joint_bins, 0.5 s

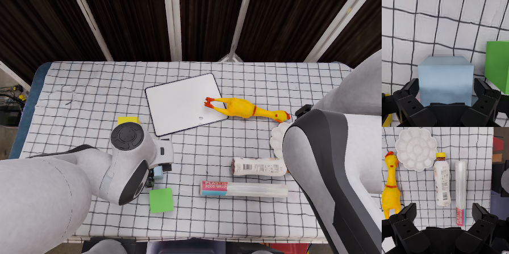R joints 0 -40 1 -152 0 112 46, 331 -248 309, -1 0 -100, -100 2 1, 85. L joints -7 -5 -14 -169 -4 164 19, 308 140 57, 0 0 -100, -99 -16 0, 85. Camera 159 1 833, 37 1 -93, 6 -100 1

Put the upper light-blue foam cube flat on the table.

128 128 128 128 128 128 128 255 129 134 128 128 132 133 125 93
